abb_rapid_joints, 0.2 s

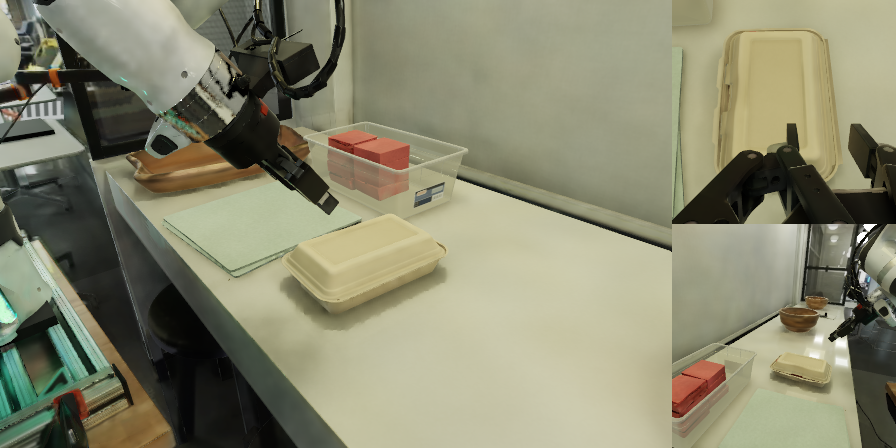R joints -88 -17 50 -160 106 149 57, 355 -267 180, 64 -9 -76, -16 -99 -2, 43. Camera 25 -689 409, 58 68 -45, 75 -66 -5
MoveAbsJ [-87.5,-16.8,49.5,-160.0,106.3,148.9,56.6], vmax, fine, tool0;
g_MoveTo 42.7;

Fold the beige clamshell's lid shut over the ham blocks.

MoveAbsJ [-84.1,-25.5,46.8,-162.9,101.0,145.9,64.8], vmax, fine, tool0;
g_MoveTo 83.0;
